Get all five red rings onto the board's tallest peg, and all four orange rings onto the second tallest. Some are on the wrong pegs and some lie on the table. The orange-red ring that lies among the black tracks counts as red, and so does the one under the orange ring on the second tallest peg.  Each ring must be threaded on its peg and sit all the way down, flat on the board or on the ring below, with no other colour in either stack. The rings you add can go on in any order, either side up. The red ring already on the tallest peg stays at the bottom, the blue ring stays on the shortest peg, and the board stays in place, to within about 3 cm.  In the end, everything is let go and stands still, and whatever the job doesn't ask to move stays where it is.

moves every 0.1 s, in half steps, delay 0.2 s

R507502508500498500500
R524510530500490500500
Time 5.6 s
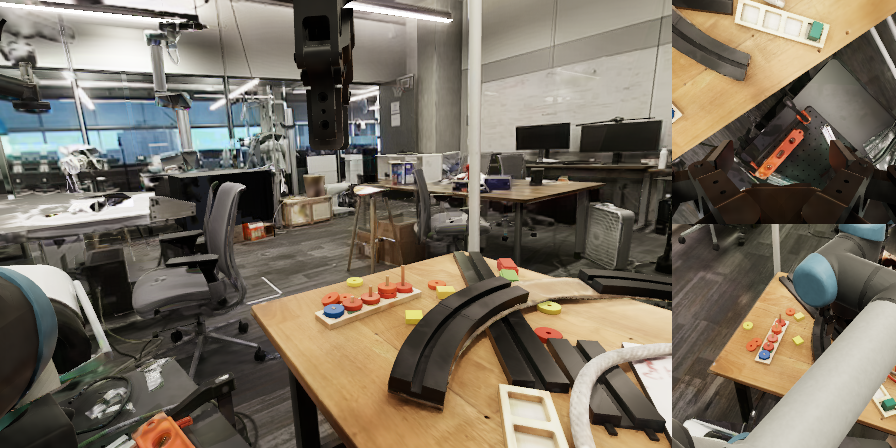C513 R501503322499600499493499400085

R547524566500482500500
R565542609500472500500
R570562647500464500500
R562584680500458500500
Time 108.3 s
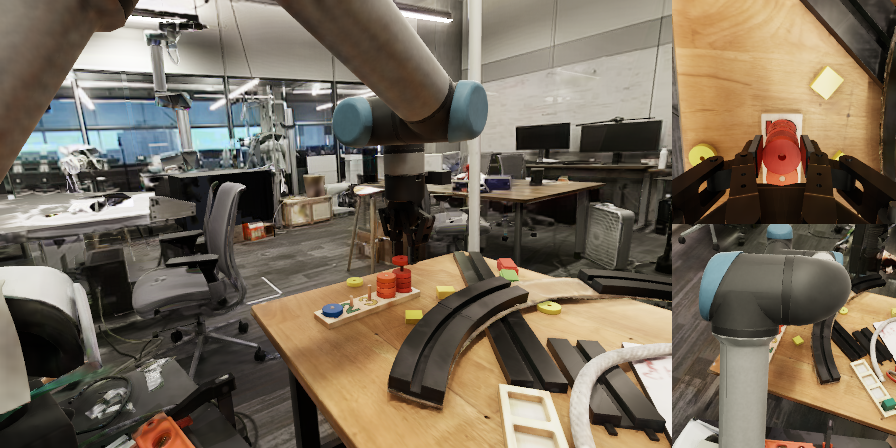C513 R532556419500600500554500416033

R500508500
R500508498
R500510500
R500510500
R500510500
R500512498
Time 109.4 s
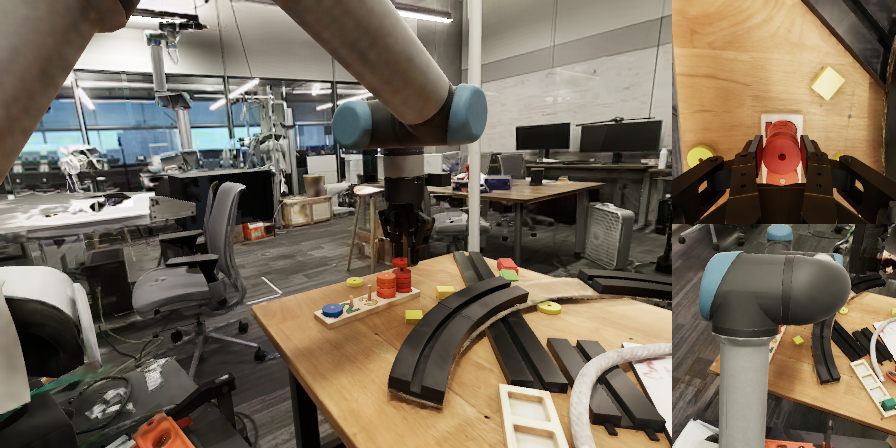C513 R532557419500600501554500416033

hold
R500504500
R500508500
R500510500
R500508500
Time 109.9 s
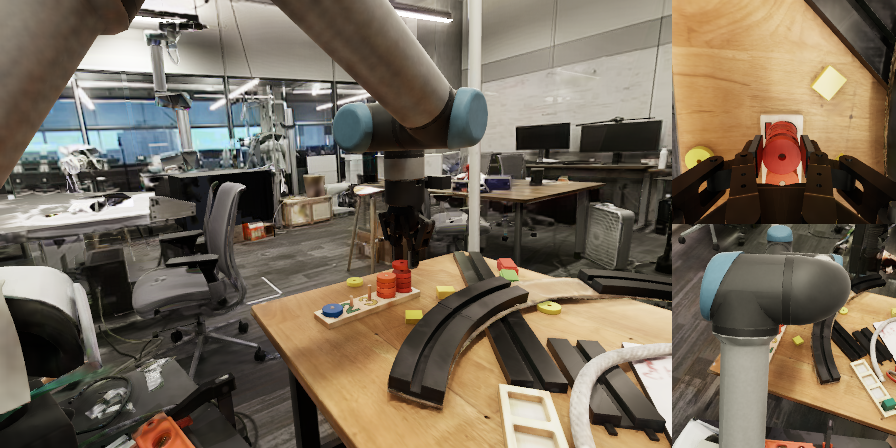C513 R532559419500600500554500416033

R498504498
hold
hold
hold
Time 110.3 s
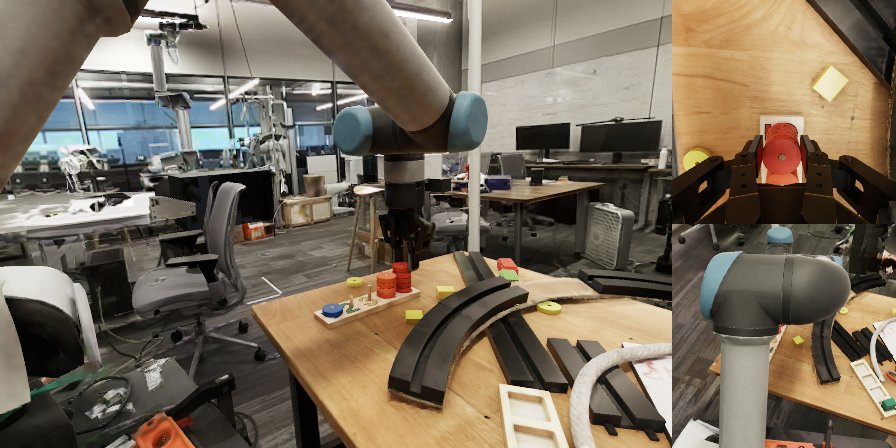C513 R532560419500600500554500416033

hold
R500498500500502500514
R500498500500502500514
R500498500500500500514
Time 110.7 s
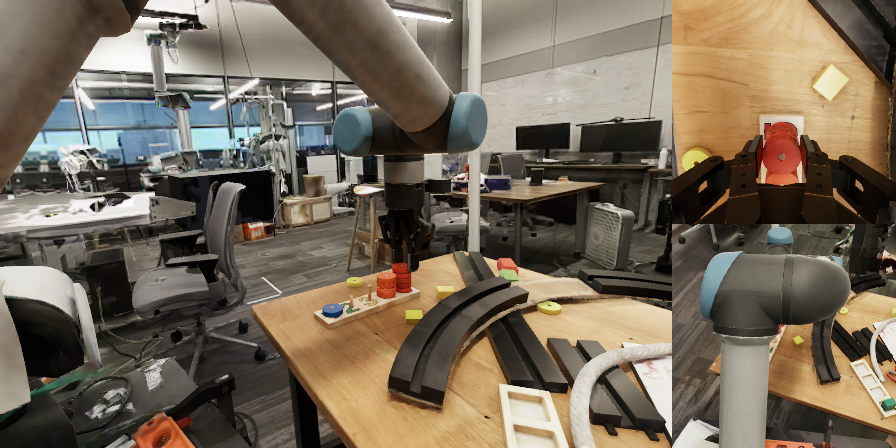C513 R532560419500600500554500416033

R500498502500500500507
hold
hold
hold
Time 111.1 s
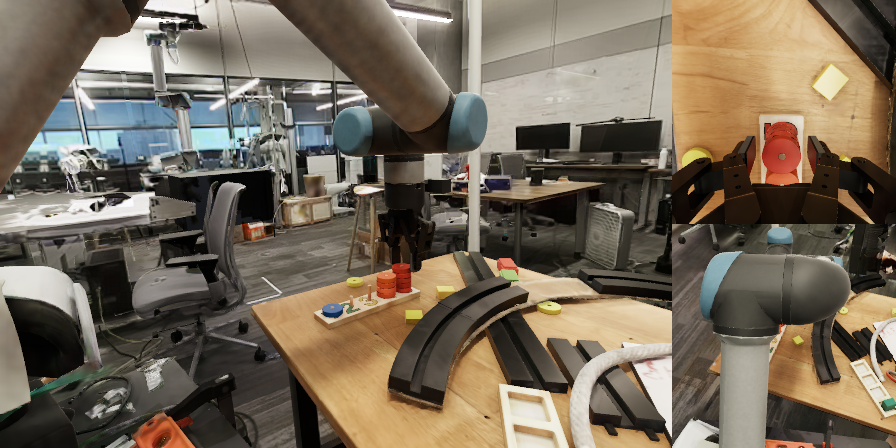C513 R532560419500600500553500415048

R502472500
R502422500
R500400500
R500432502
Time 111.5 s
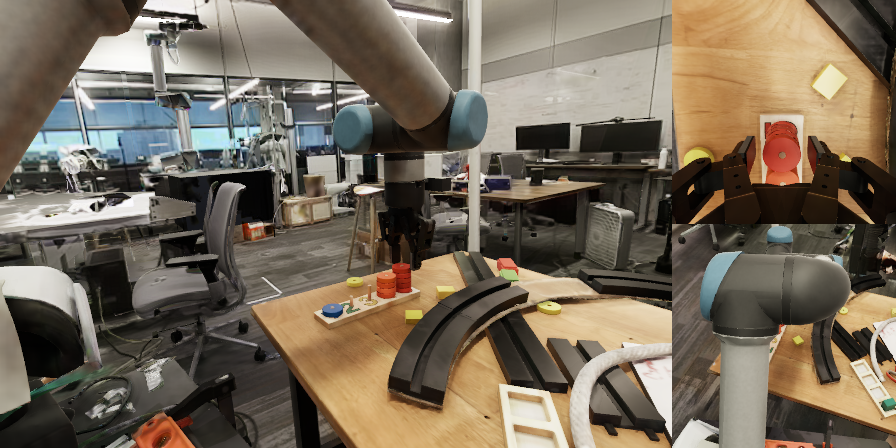C513 R532557419499600500553500415048

R500476502
R502496502
R500496500
hold
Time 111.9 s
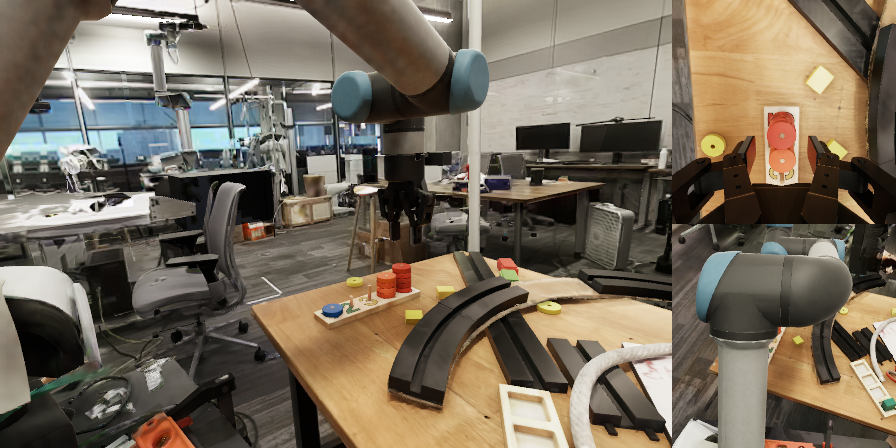C513 R532547419500600500553500415048

hold
hold
hold
hold
hold
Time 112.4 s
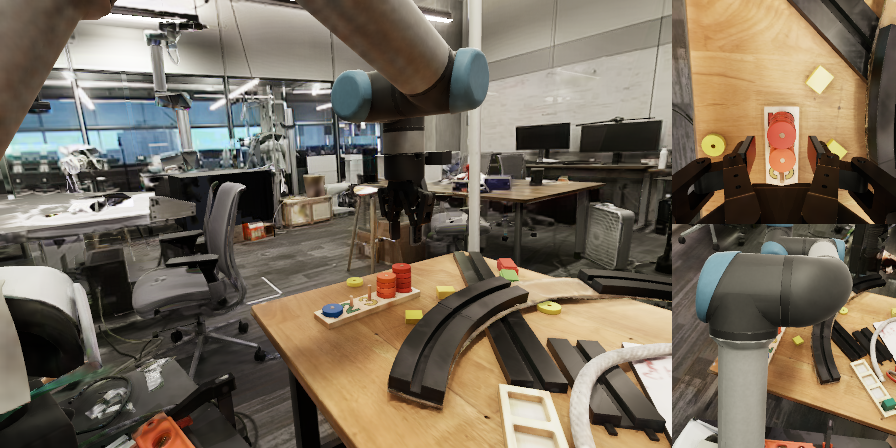C513 R532547419500600500553500415048

hold
hold
hold
hold
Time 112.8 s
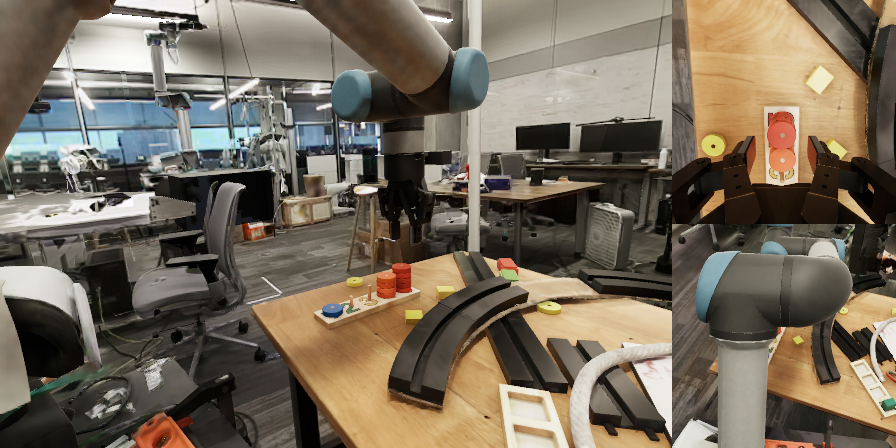C513 R532547419500600500553500415048

hold
hold
hold
hold
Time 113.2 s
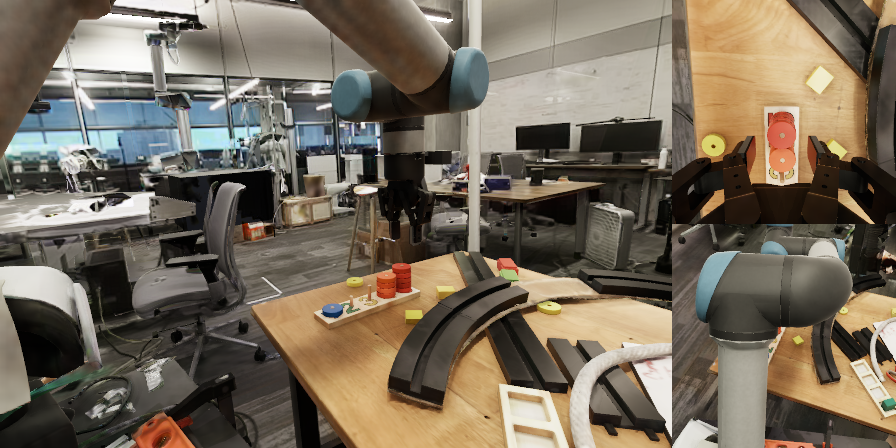C513 R532547419500600500553500415048

done
